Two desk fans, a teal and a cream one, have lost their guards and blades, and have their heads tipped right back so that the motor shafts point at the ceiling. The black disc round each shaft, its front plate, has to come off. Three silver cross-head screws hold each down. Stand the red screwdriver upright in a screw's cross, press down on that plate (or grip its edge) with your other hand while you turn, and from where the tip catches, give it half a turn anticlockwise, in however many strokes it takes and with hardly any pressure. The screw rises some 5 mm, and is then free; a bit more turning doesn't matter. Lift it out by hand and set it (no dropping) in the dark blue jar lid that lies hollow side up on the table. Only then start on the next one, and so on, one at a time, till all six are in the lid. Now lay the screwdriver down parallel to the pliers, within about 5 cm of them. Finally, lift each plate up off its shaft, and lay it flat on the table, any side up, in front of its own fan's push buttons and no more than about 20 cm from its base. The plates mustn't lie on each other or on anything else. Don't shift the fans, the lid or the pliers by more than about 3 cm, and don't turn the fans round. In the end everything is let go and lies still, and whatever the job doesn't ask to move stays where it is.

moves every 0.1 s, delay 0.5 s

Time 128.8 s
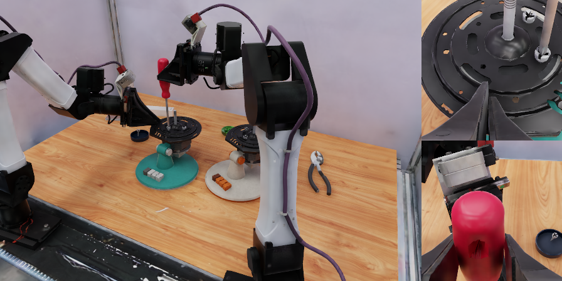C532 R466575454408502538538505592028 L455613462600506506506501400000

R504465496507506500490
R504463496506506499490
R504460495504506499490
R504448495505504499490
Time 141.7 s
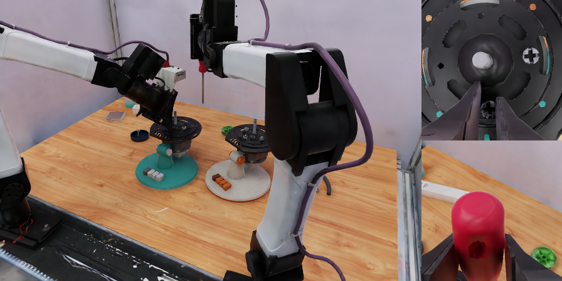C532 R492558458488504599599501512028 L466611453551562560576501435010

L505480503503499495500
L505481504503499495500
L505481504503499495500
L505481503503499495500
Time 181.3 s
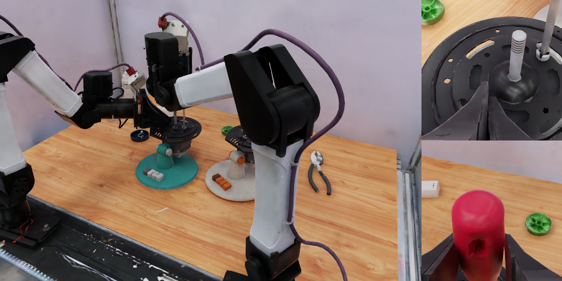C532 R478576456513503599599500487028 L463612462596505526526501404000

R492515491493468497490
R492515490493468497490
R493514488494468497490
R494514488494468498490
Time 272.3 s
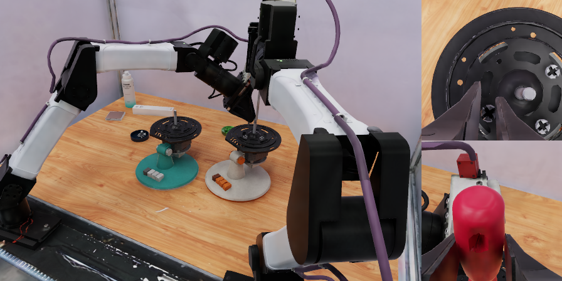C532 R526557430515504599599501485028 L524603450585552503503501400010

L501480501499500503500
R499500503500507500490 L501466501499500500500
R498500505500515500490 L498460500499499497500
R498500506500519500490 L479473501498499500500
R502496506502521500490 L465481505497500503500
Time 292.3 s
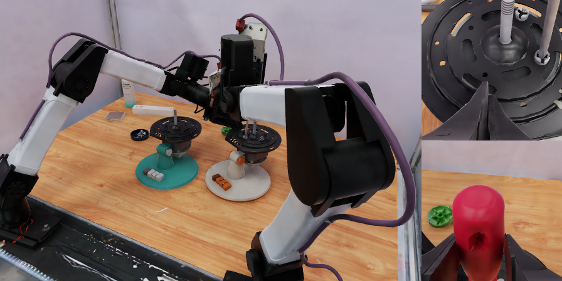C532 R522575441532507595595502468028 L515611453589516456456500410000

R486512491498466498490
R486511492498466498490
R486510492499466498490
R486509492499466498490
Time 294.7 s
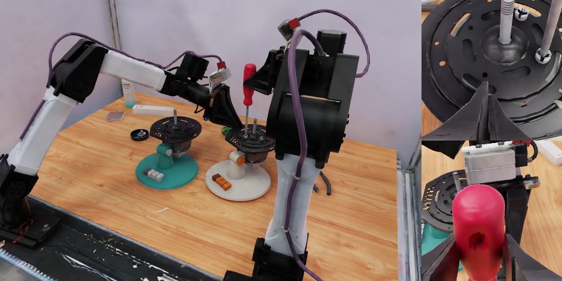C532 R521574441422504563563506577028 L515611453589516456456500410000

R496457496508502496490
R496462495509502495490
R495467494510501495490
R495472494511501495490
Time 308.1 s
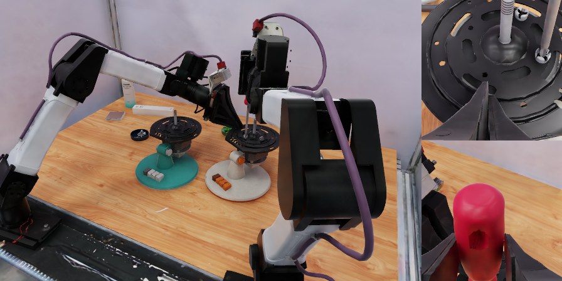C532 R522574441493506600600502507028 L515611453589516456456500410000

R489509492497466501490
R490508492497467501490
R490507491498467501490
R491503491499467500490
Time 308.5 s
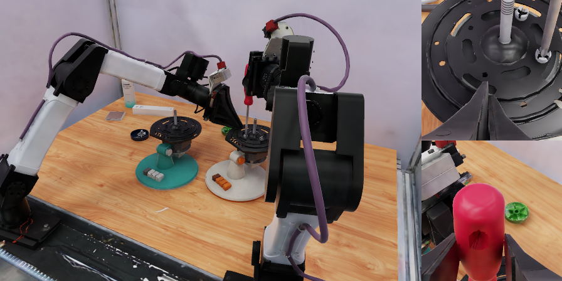C532 R521574441466505594594504534028 L515611453589516456456500410000

R493500490500467500490
R494499490501471499490
R495498489501475499490
R497495490502487499490
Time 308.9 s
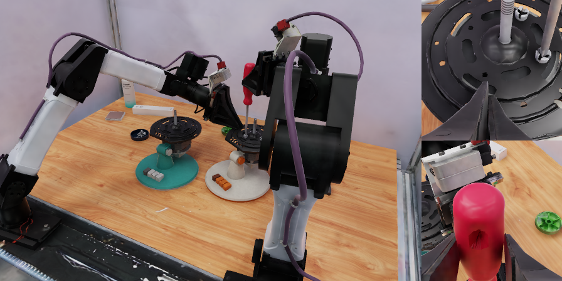C532 R521574441441504581581504558028 L515611453589516456456500410000

R499492492503497499490
R500488493504505498490
R500483494506509498490
R500480494506509498490
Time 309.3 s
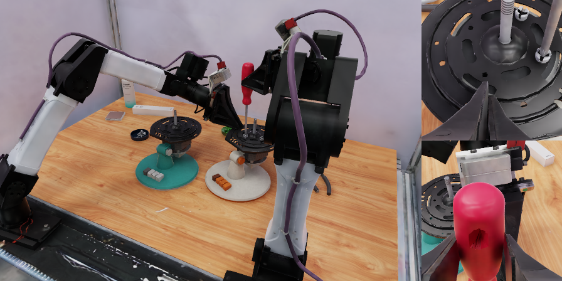C532 R520574441423503563563504577028 L515611453589516456456500410000

R501476495506508498490
R501474496504506499490
R501475497502505500490
R500474497499504501490
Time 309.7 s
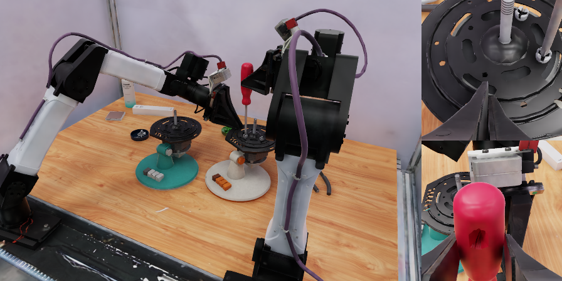C532 R520574441422503563563503578028 L515611453589516456456500410000

R499472497497504502490
R499459496497503501490
R498449495
R497455493
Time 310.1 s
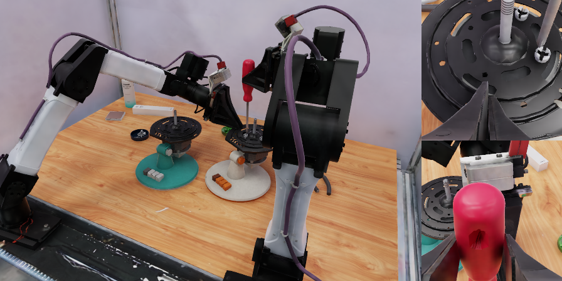C532 R521571440427502568568499573028 L515611453589516456456500410000

R496468492
R495484491
R496488492
R496486493
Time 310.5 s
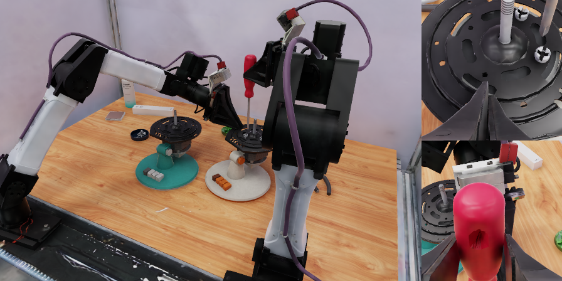C532 R522564442429503571571502571028 L515611453589516456456500410000

R496485493
R496484494
R497485495
R498490496
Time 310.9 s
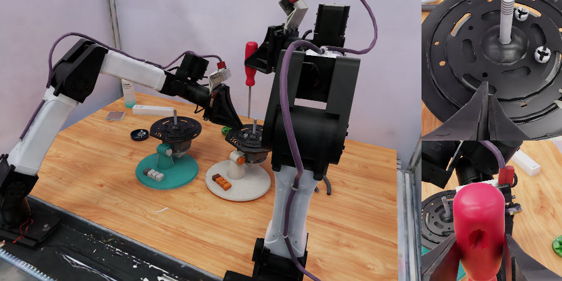C532 R521562441430504571571504570028 L515611453589516456456500410000

R500497499
R501503501
R501504502
R501504502
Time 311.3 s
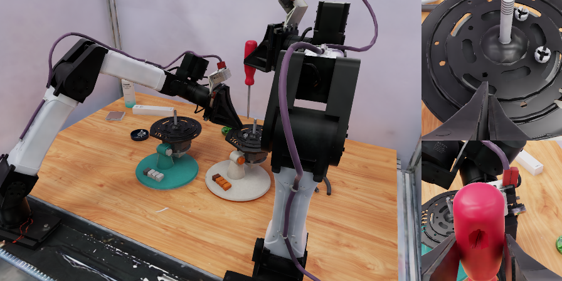C532 R521558440429504571571503571028 L515611453589516456456500410000

R501503502
R501503502
R501503502
R501503502
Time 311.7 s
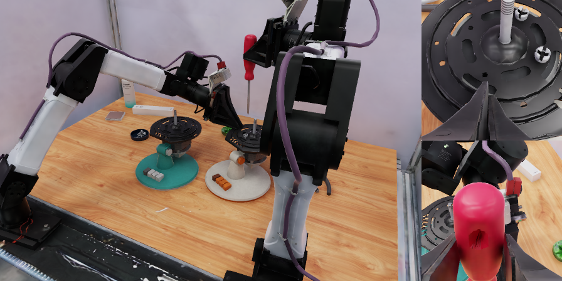C532 R520557439429503571571502571028 L515611453589516456456500410000

R501503502
R501503501
R500502501
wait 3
R506500500500506501490 L500485500
R512501500500511501490 L500470500
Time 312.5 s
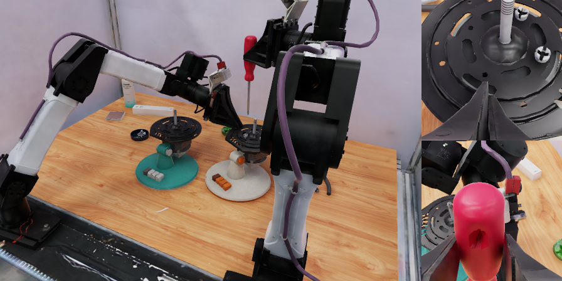C532 R520558440429503571571502571028 L515611453589516456456500410000

R515501500500515501490 L500460500499500501500
R520500498500520500490 L501453499
R523496496501524499490 L503447500503501496500
R528496496502527499490 L508444496504493497514
R530499496501529500490 L513442492504486500512
R532503498499530501490 L517436487505480502523
R526504500499523502490 L514432488506484498512
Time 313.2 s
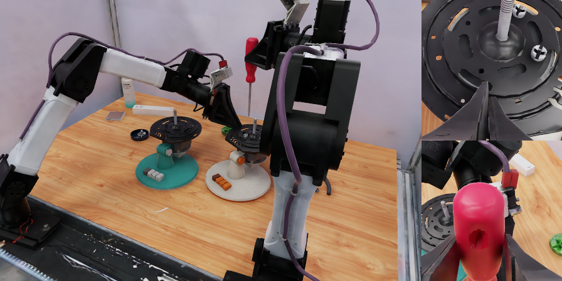C532 R522559440435504576576504564028 L514608453588520457457493410000

R519505500498516502490 L509430495507489493509
R520505499499517502490 L508426501508486492500
R523505497499521502490 L507428502508481495500
R527504495499526501490 L508425496508477497500
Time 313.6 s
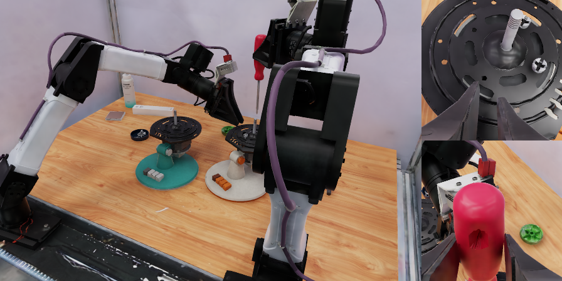C532 R528557439455503589589501545028 L516607451589529464467487407015

R523500495500521501490 L508424494508482494500
R515499496501515500490 L507426495508489490500
R516502497501516501490 L502431500507486491500
R520504496500520501490 L499436501506481494500
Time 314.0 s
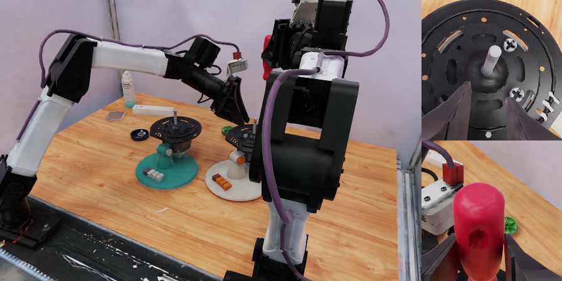C532 R533558439469504595595502531028 L518604448590537476480485403023

R524503495500525501490 L498434496507476497500
R528498494501528500490 L499429490507475497500
R523498494502522500490 L502427492507481493500
R517500494502515501490 L499430496507480493500
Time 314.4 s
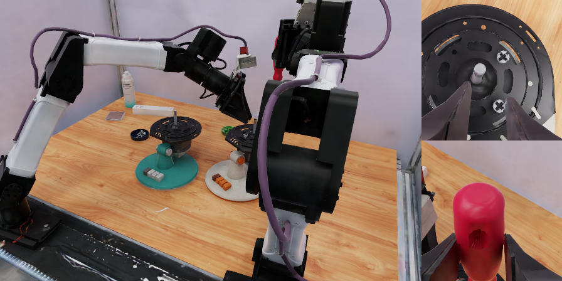C532 R538557439486504599599501514028 L519600444589545489494487401023

R512501494502509501490 L496434500506477494500
R506500495502506501490 L495438500506473496500
R504497495502504500490 L497442497505472497500
R502496495503503500490 L503466496504474498500
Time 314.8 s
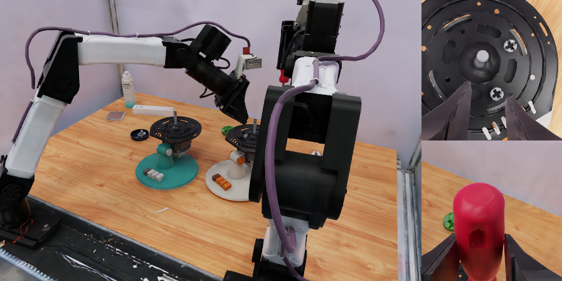C532 R543558439506505600600501494028 L518598440583556507515491402023

R501496496503502500490 L505493501503475500500
R500496497 L503506507502480500500
R499495500 L505506510502484497500
R499495501 L509493510503488493500
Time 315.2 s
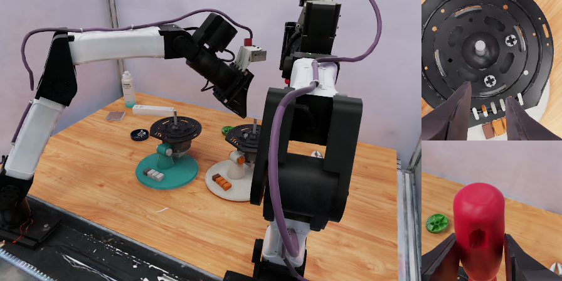C532 R546559438513506599599501487028 L516590438576560525534496406023

R499496501 L512487508503491490500
R500498501 L516486506503493489500
L517486504503494489500
L518484504503495488500
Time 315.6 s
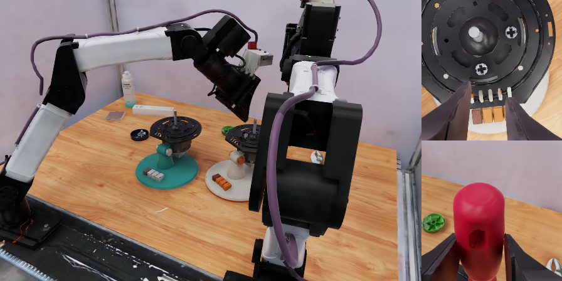C532 R546559437515505599599502485028 L516597436563567539551502414023

L519481504504496487500
L519480504504496487500
L520478505504496486500
L521478505503496486500
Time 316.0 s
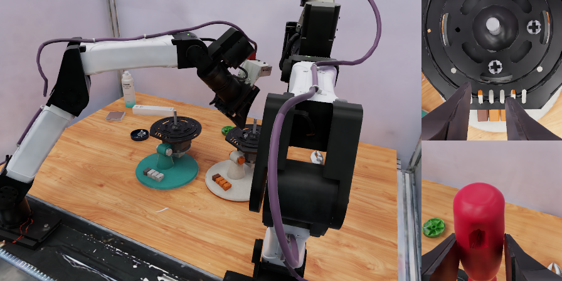C532 R546558437515503599599502485028 L515602437558570543556504417023

L520477504503497486500
L520475504503497486500
L519472503504498486500
L519470503504498486500
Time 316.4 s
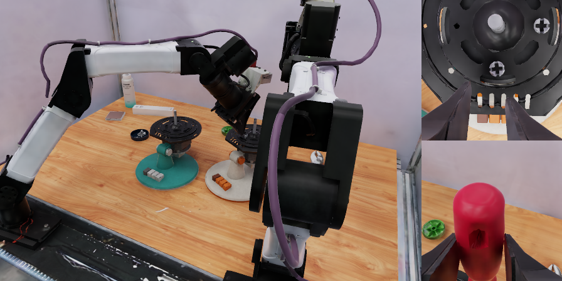C532 R546558437515503599599502485028 L515606438555570545558506419023

L519470503504499486500
L518470503503499486500
L517471503503499487500
L514473503503499488500
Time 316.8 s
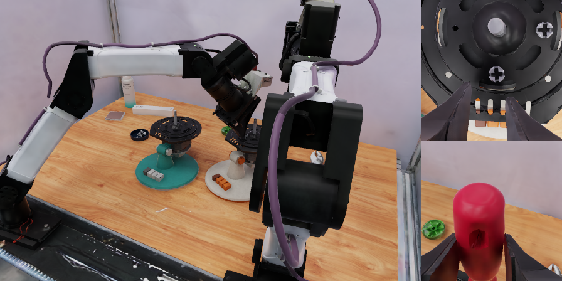C532 R546558437515503599599502485028 L515607438554571546560506420023

L511476502502499490500
L507478502502500492500
L503482501501500495500
L500485501501500497500
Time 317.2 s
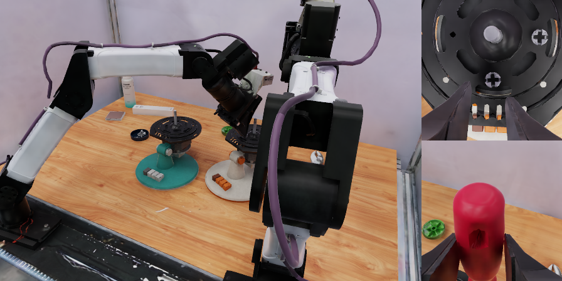C532 R546558437515503599599502485028 L517606438557568547560504420023

L499489500
L499494500
L499497500
hold
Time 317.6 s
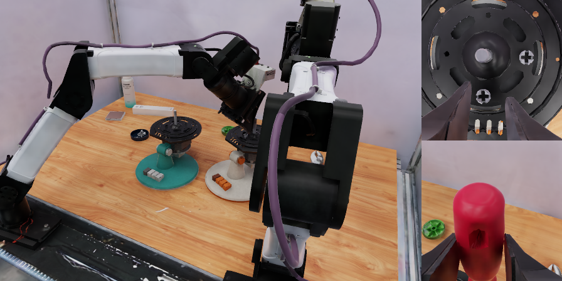C532 R546558437515503599599502485028 L520603438561563548561501421023

hold
hold
L498502500
L498503500
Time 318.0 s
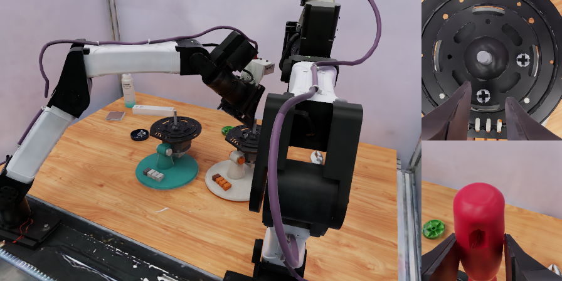C532 R546558437515503599599502485028 L520600438562562548561500421023

L498504500
L498503500
L499503500
L499503500
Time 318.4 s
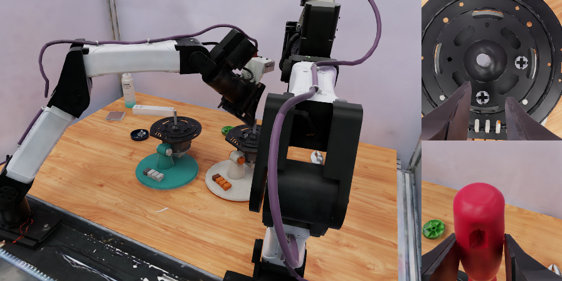C532 R546558437515503599599502485028 L520600438563561548561500421023

L500502500
L500502500
L500502500
L500509503
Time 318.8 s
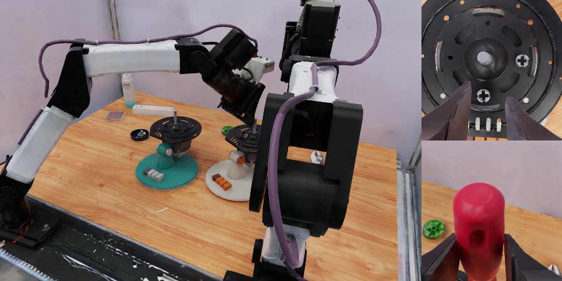C532 R546558437515503599599502485028 L520600438562562548561500421023

L500515505
L500519507
L501518507
L504511507
L504507507501501497500
L503508506501501497500
L502510506
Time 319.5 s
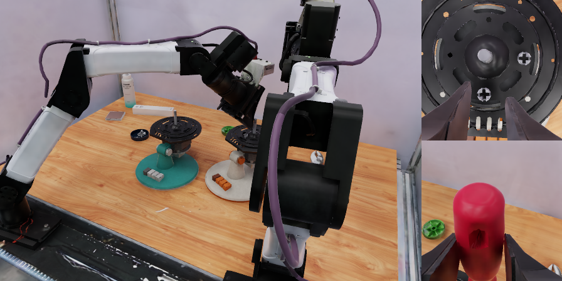C532 R546558437515503599599502485028 L519603438561563548561501421023

L502506506
L503502506501501497500
L502501506
L501502506
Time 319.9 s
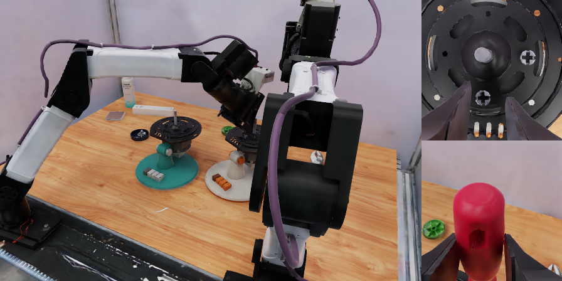C532 R546558437515503599599502485028 L520607438561563548561501421023

L500501506
L501499506
L500499506
L500499505
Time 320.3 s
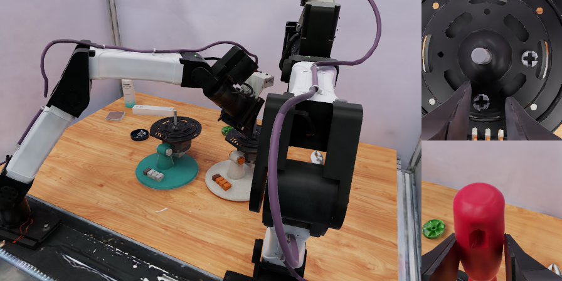C532 R546558437515503599599502485028 L520609438561563548561501421023

L500499505
L500499504
L501498502
hold
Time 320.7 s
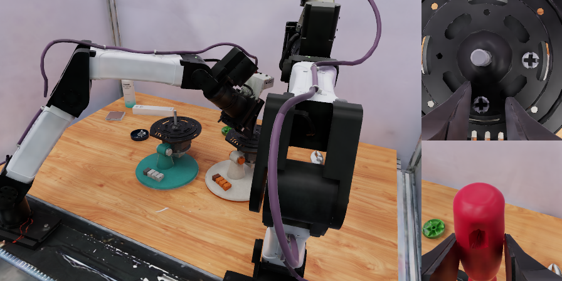C532 R546558437515503599599502485028 L520610439561563548561501421023

L502499498
L501500498
hold
hold
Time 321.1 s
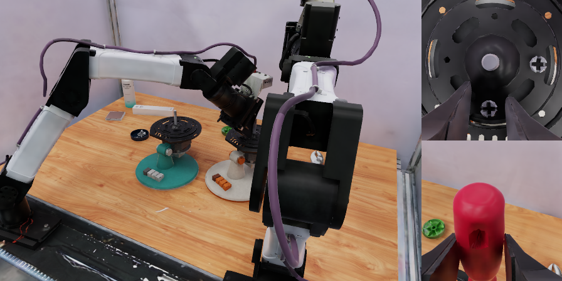C532 R546558437515503599599502485028 L520610440561562549561501421023

hold
L500501500500500501484
L500502500500500501484
L500501500500500500488
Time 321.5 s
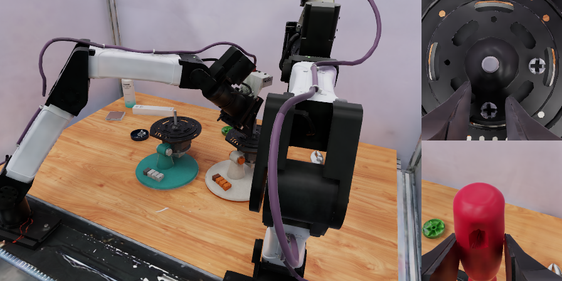C532 R546558437515503599599502485028 L520609440562562548561500421023

hold
hold
hold
L500499500
